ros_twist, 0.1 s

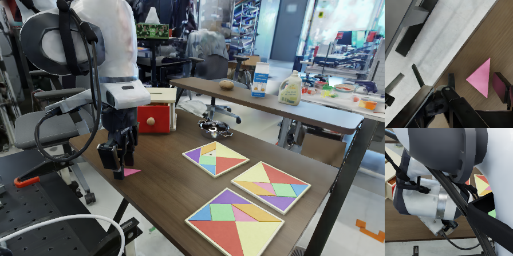R 443 58 17, -2 0 -100, 79 62 -2, 53. Camera 249 -348 318, 65 64 -41, 71 -70 4

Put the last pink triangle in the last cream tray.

twist: {linear: {x: 0.000, y: 0.000, z: 0.000}, angular: {x: 0.00, y: 0.00, z: 0.00}}
gripper: {position: 0.054}
